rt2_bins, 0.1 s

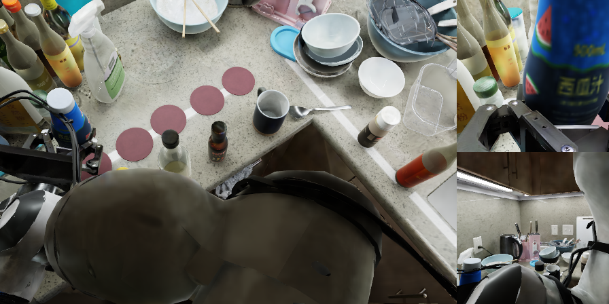R 490 453 162, 94 -7 -33, -13 -98 -17, 71. Camera 156 201 853, 37 -8 -92, -4 -100 7

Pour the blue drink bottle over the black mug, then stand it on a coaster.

0 140 115 138 141 129 120 164
